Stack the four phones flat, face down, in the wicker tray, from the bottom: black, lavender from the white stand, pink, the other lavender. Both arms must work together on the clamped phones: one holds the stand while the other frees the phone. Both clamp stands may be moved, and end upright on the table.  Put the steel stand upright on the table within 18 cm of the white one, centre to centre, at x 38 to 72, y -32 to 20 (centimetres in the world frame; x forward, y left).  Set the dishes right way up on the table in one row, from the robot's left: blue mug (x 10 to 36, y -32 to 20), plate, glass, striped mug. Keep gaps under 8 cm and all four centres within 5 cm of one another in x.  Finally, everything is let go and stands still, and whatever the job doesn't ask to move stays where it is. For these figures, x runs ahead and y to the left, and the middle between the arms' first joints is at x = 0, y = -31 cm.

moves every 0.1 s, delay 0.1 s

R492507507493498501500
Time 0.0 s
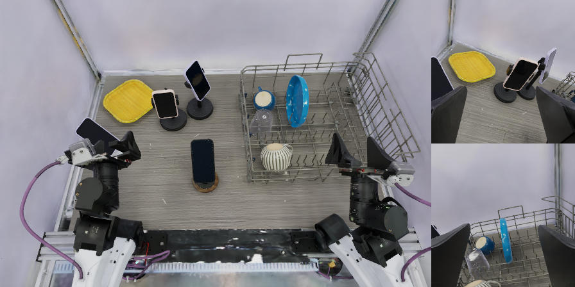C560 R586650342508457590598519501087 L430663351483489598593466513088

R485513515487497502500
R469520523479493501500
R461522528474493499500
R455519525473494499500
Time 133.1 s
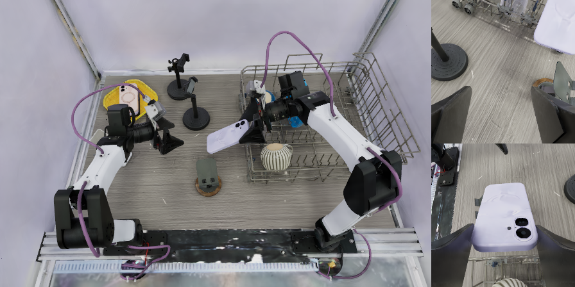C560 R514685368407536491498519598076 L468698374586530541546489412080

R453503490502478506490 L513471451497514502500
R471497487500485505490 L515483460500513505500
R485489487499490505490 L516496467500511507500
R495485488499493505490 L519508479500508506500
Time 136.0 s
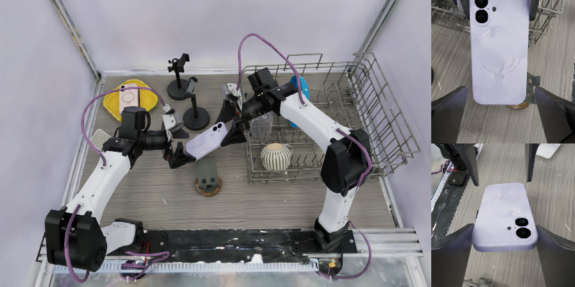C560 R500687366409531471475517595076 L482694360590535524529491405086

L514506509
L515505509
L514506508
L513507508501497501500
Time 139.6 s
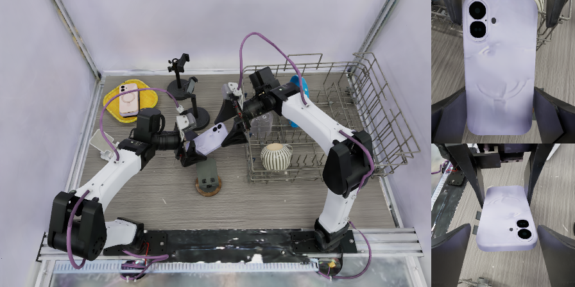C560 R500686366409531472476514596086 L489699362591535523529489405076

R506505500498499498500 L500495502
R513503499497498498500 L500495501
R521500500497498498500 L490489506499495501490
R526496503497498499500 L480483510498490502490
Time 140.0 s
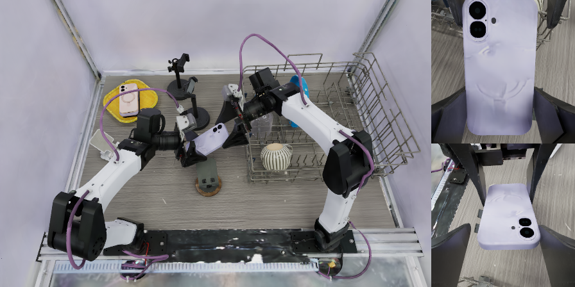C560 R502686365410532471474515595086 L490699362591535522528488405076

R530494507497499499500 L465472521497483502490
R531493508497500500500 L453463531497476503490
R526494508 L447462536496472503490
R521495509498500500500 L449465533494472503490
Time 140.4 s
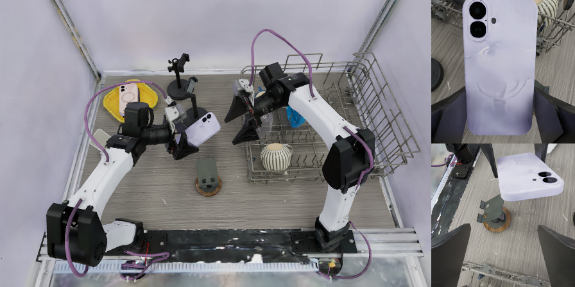C560 R510683367410532471475516595086 L480690368586537536542490410076

R512497508 L450475532491473503490
R506499507499500501500 L449481534489472503490
R503500504 L449490538487472503490
R502500505 L449498542485472503490
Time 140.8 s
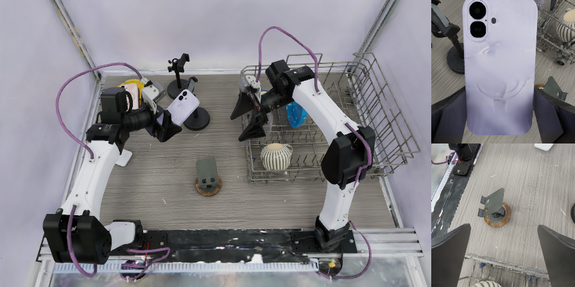C560 R513682369410532471475516595086 L465679378572540556564491424076

R502501505 L450508545483473503490
R502501505 L449512546483473503490
R502501505 L449518548484473503490
R502501505 L448521549484473504490
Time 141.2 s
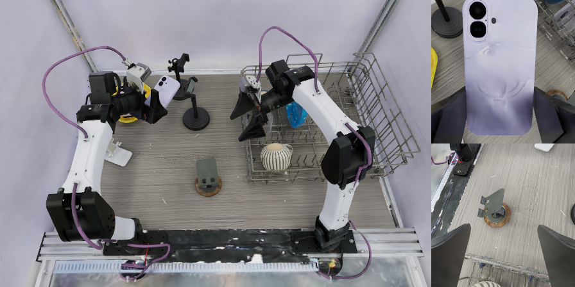C560 R513682369410532471474515595086 L451680391555551566581486443076

R502501505 L448526550484473504490
R501500504 L449530551485473505490
L449536549485474505490
L450539547485474505490
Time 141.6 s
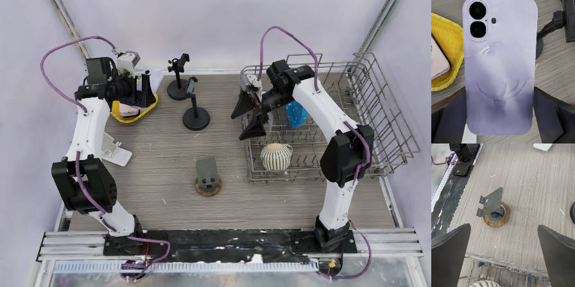C560 R514683370410531471475516595086 L436689408535565568593484468076

L450541545486474506490
L449543544487474507490
L450545541488473508490
L449546540488473509490
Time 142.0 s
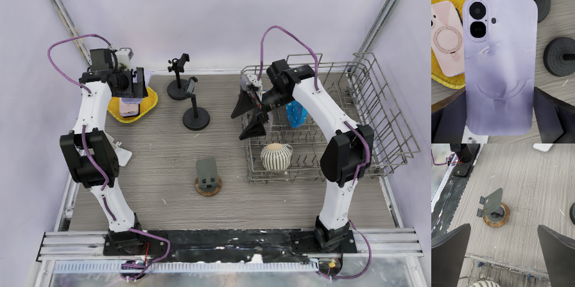C560 R514682370410531471475516595086 L424702422516575564599488489076

L451544538491473509490
L452540537493474509490
L460537529497479507490
L468534523499483506490
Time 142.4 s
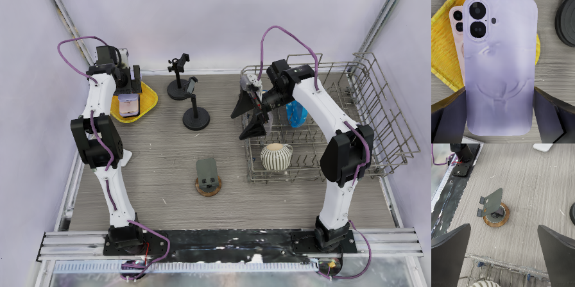C560 R514682370410531471475516595086 L414714432500581559600495506076

L478532511499489503490
L485528507500492502490
L488520506501494501490
L489516504501494501490
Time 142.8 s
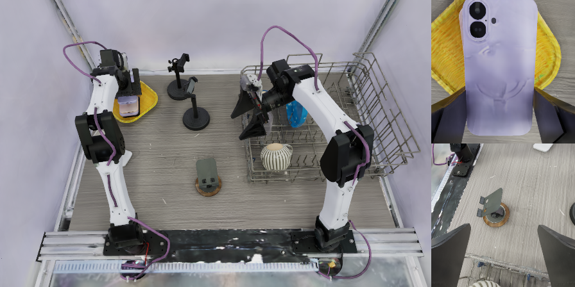C560 R514682370410531471475516595086 L411722435494582557599498513076

L490512503501495501490
L489511503501495501490
L490511502500495501490
L490510502500495501490
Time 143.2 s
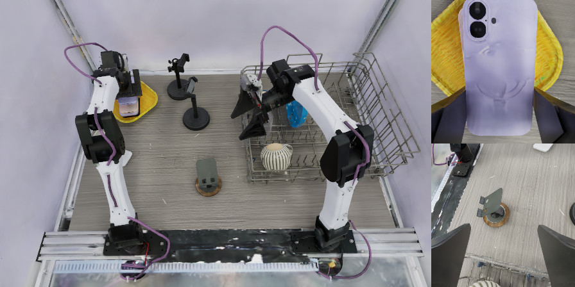C560 R514682370410531471475516595086 L411723435494582557599498513076

L490509502500495501490
L493509501500496500490
L496508499
L499504499
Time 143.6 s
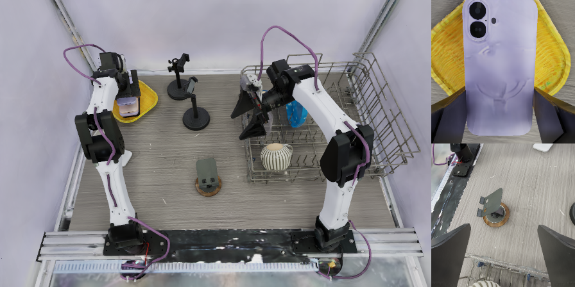C560 R514682370410531471475516595086 L408725436491582557598499518076

hold
L502497501
L502497501
L502497501
L502498501
L501498501
L502498501
L502498501
L501498501
L501498501
L500501502501501500490
L500503504503501501490
L499509503
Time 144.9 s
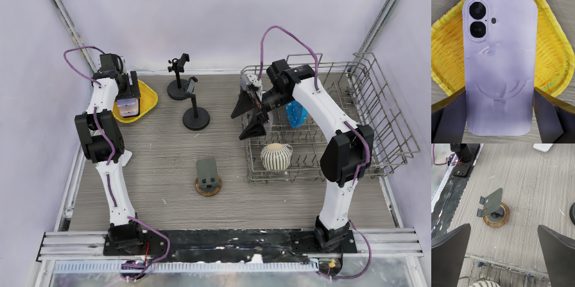C560 R514682370410531471475516595086 L408726436490582557598499518076

L499516501
L500516497
L499512498500501500490
L499505499
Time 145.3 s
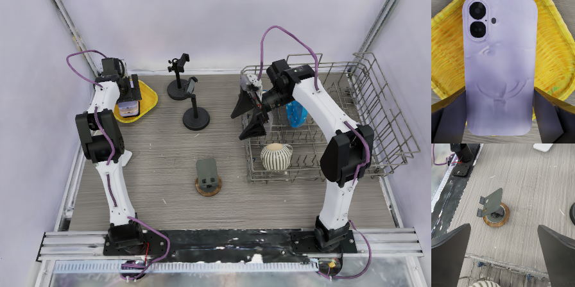C560 R514682370410531471475516595086 L408730436490581558598499519076

L500505497
L500505497499501500514
L500505496499501500512
L500505496499501500512
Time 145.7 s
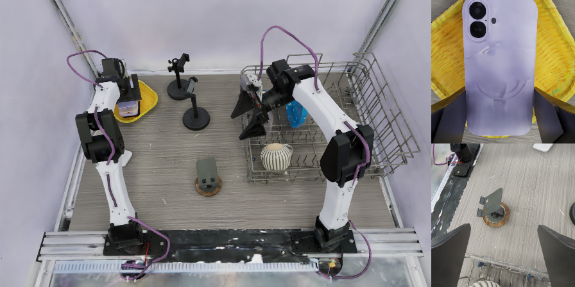C560 R514682370410531471475516595086 L407730436489580559598499519080

L500506494
L501506493497501499500
L501503494
L500500496
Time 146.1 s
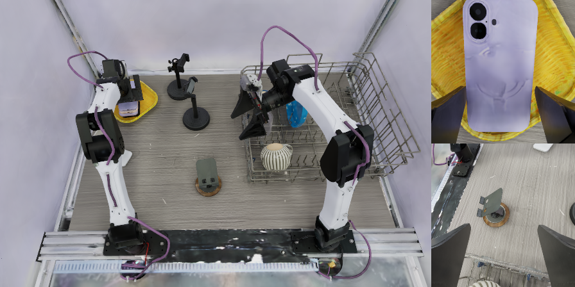C560 R514682370410531471475516595086 L408731436490580559598499519086

L500500496
L499500496
L499500496
L499500496
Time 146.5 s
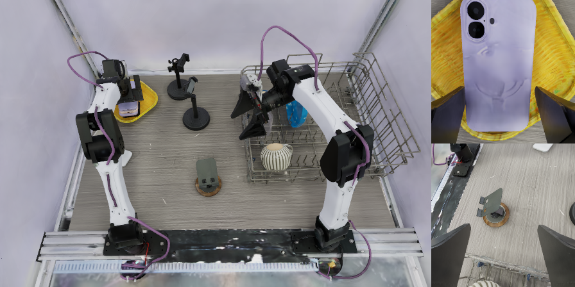C560 R514682370410531471475516595086 L408732436490580559598499518086

L499499498
hold
hold
L500498500
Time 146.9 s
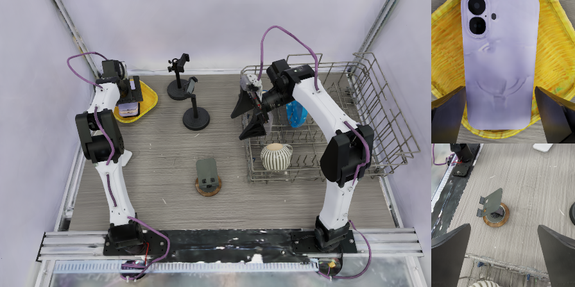C560 R514682370410531471475516595086 L408732435491581557598499518086

L500498501
L500498501
L500498501
L500498501
L500498501
L500498501
R507503507503505492500 L500493498499500500500
R514507514505510484500 L501489495498500500500
R522506521508516477491 L501478494497500500500
R529501525511520473491 L501466496
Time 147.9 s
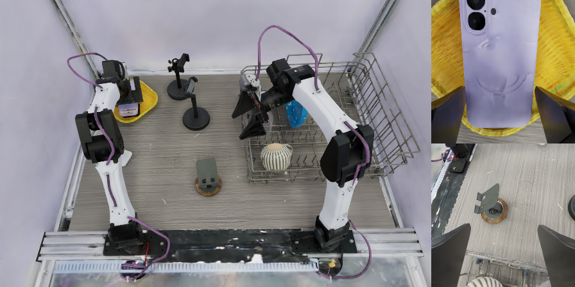C560 R515685372411537474479517596085 L408733434491583555598499518086

R533494528514523473488 L499455501
R534491529515525473494 L498452503502499501500
R534493529515526474490 L510460489499497500500
R534495530515527474493 L521470474495496499500
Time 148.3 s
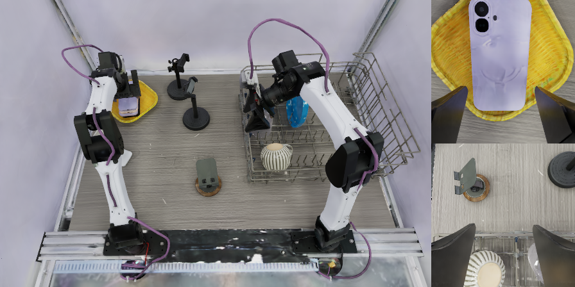C560 R522684378420560495500509600072 L408722434491582556598499518086

R533495531515528475489 L538476454490496498500
R533494531516529475493 L550477442488495498500
R530491529517529477490 L561479436487496498500
R530488528517529477494 L562479434487496498500
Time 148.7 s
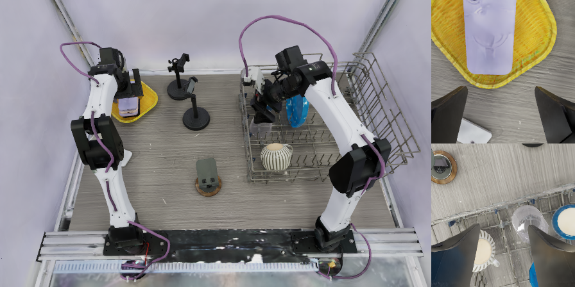C560 R532685385438576519523496597060 L416713422491586550598499519086

R531486527518530478490 L558481433489496499500
R532487527518530478493 L553484432489495499500
R532486526520531479489 L551487431490495500500
R532484525521531480493 L551487432491495500500
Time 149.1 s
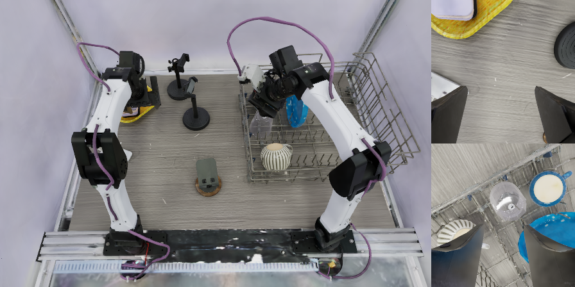C560 R539685391462584539542477588049 L436704403494590544598498517086

R533483523521531480491 L551490432492495500500
R533485521521531480495 L550492432493495500500
R534487519520531479500 L549496433495495501500
R533489517520531479500 L549499433496495501500
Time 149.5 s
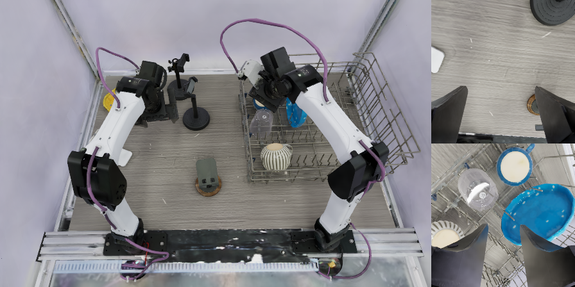C560 R545682397489581558555456571040 L453697383497591541599497515086

R533491516520531479500 L549504436497496501500
R532495516520531478500 L550509439498495501500
R531499515520531478500 L551518443499496501500
R530500513520531477500 L552526446500496502500
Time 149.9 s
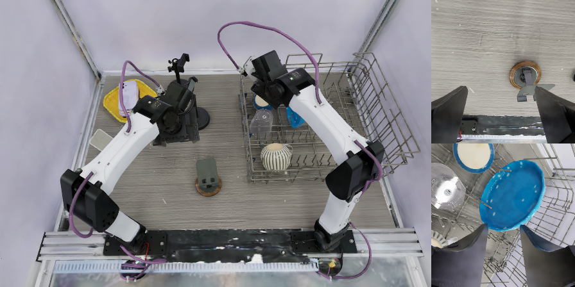C560 R553679400517570569560436549040 L472696363501591541599495510086

R528499511521530477500 L547535457501497504500
R527496509522529477500 L542540469502498504500
R525497509522527478500 L526540488503497504500
R524498509521525479500 L515540501502496505500
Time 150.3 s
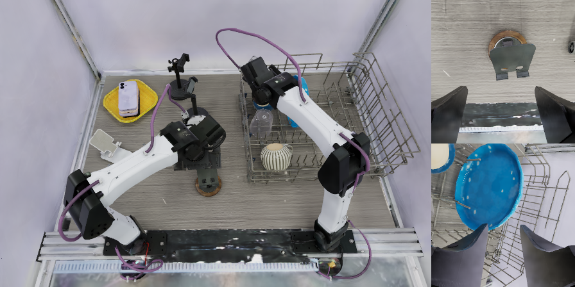C560 R559680404545554571555420526040 L487704346503592539600496502086

R522501512517519483500 L504530508501495505500
R522504515513514487500 L501520507501496505500
R523506513508510490500 L500513505501497505500
R525506512505508492500 L499511505501497505500
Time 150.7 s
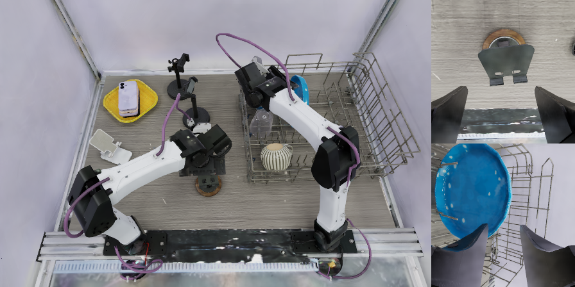C560 R563682407559540570548413510040 L489710345502592539600497503086

R521503507503507492500 L498511504501497505500
R514502503502506493500 L498511504501497505500
R508501500502505493500 L498511503500497505500
R507501499502504493500 L498510503500497505500
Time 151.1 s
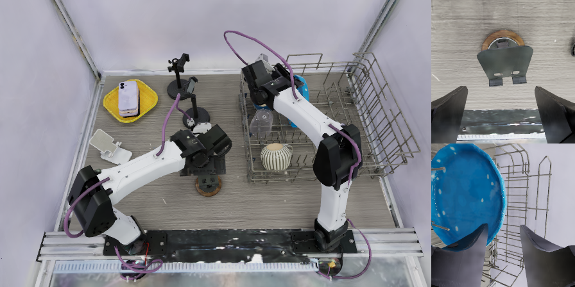C560 R567683410562538568547412507040 L489710346502592540600497504086

R506501498502504493500 L498510503500497505500
R507501498502504493500 L499507502500498504500
R506499497502504494500 L499503501
R505498498502504495500
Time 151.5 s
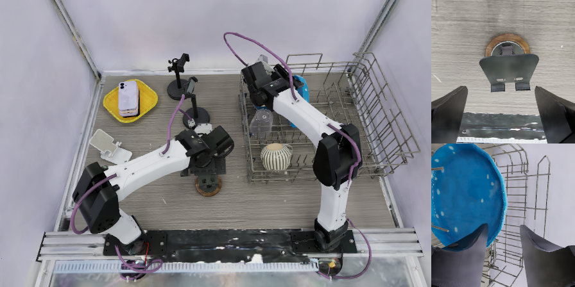C560 R568684410564536568544410505040 L488713347496592540600501507086

R503498499501503497500 L500498499
R502500499 L500498499
L500498499
L500498499
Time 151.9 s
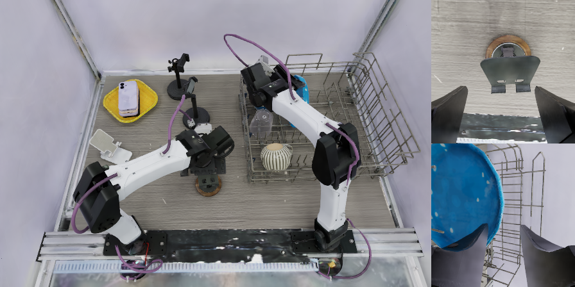C560 R569684410567533566541409503040 L488713347496591540600502507086

L500498499
hold
L500498499
hold
L501498499
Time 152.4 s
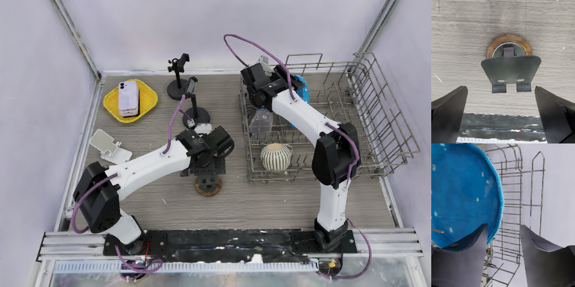C560 R569684410567533566541409504040 L488713347495592540600502507086

L501498500
R499498500 L502498500
R499498501 L502498500
R499498501 L502498500
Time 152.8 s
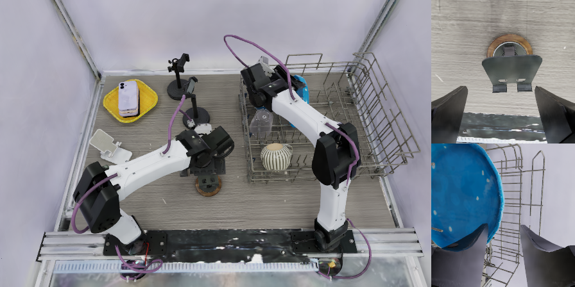C560 R569684410568533566541409504040 L488713347495592540600502507086

R499498501 L502498500
L501499500
hold
hold
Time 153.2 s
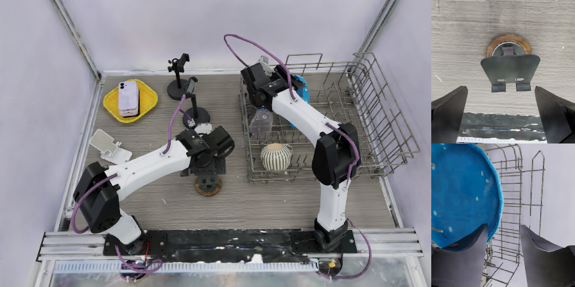C560 R569683410567533566541409504040 L488713347495592540600502507086

hold
L505499497500495499500
L509499493501490499500
L514503495501489498500
L514511499501490499500
L506521508501493500500
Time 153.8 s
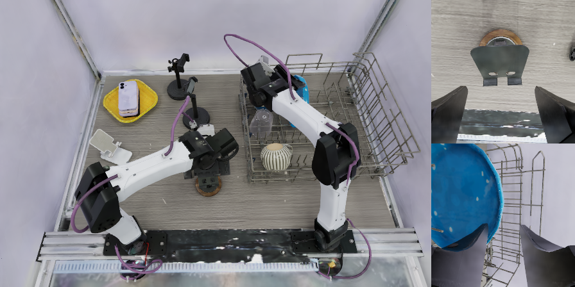C560 R569683410567533566541409504040 L492712344496592540599499511086

L502526514501495501500
L500528516502497500500
L496532514501497502500
L491530512500497503500
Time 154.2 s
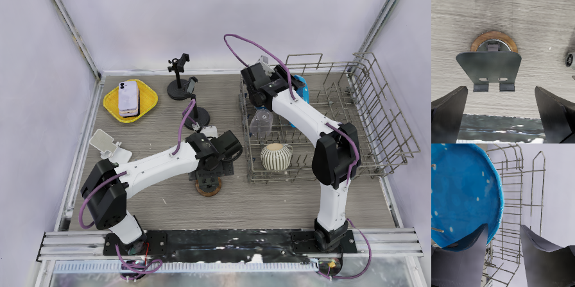C560 R569684410567533566541409504040 L494716346497591540599498513086

L490525509500498504500
L491519507500499503500
L492515505500499503500
L492513505500499503500
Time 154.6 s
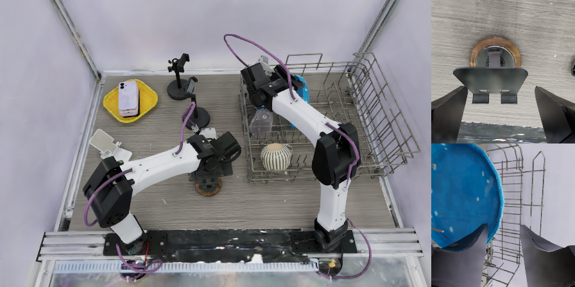C560 R569684410567533566541409504040 L494721348496591540599498515086

L492513504500499504500
L492513503499499504500
L491513503499499504500
L492511503499499504500
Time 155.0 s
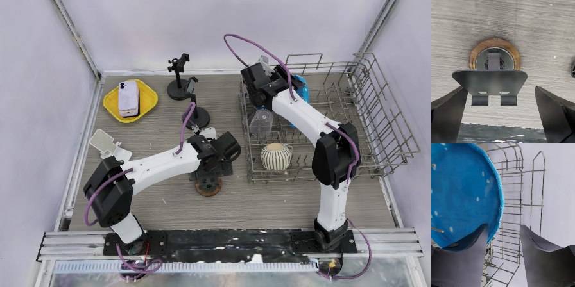C560 R569684410567533566541409504040 L493721348495592540599499515086

L494506502
L498501502
hold
hold
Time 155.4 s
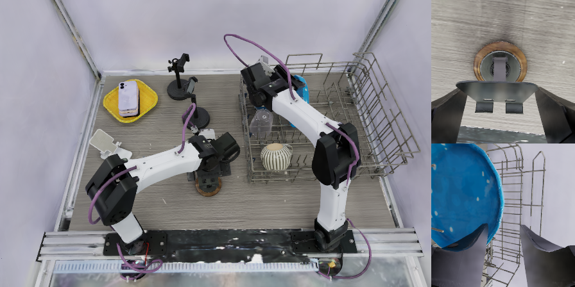C560 R569684410567533566541409504040 L492724349492592539599501516086

hold
hold
L500500499500500500460
L500500500500500500460
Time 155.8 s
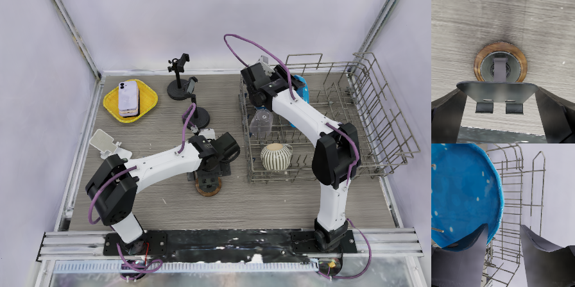C560 R569683410567533566541409504040 L492724349492592539599502516081

L500500499500500500460
L501500499500500499460
L501500499500500499460
L501500499500500499460
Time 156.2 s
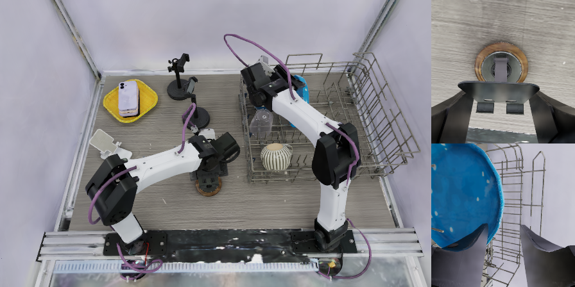C560 R569683410567533566542409504040 L491724349492591540599502516068

L497491497499500501490
L493481494498500503490
L491469497497501503490
L489457502498502502490
L482455517
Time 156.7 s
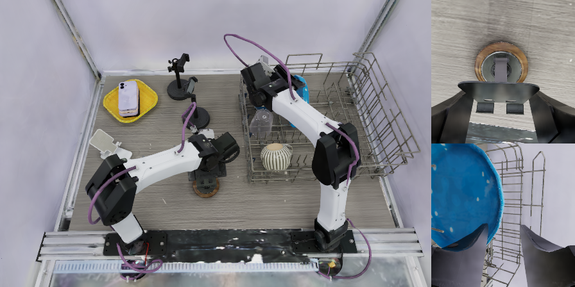C560 R569683410567533566542409504040 L489722348489592537599506515068

L471460528499501498490
L456469534498500498490
L449473537498500498490
L449476539499502497490
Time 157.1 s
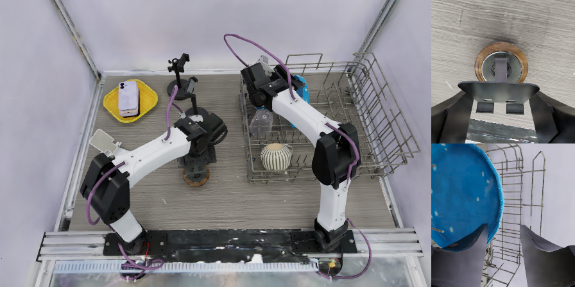C560 R569683410567533566542409504040 L476715359485593534597508521068

L451476540500503496490
L454477544502503495490
L456477548504504494490
L458480552505504494490
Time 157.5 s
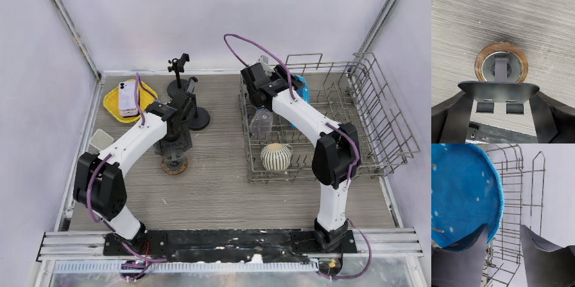C560 R569683410567533566542409504040 L457712370484594530596509526068

L459484555505505494490
L459487558506506495490
L460487560508506495490
L462488561510506495490
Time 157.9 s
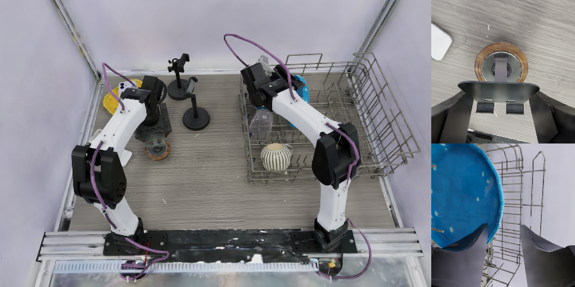C560 R569683410567533566542409504040 L442712382485594529596507528068

L465489561512505496490
L476498550512505496490
L486505540511504497490
L498510525508504497490
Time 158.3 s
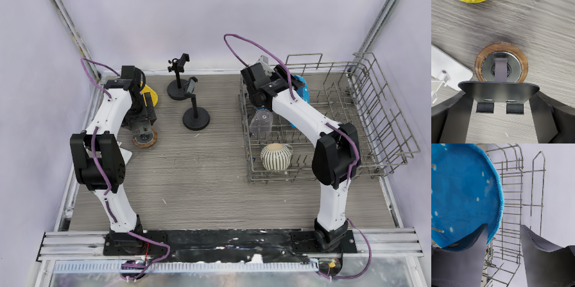C560 R569683410567533566542409504040 L429715395486594532596504529068

L504514514506504497490
L506511508504503496490
L506504508504503497490
L505494512505502497490
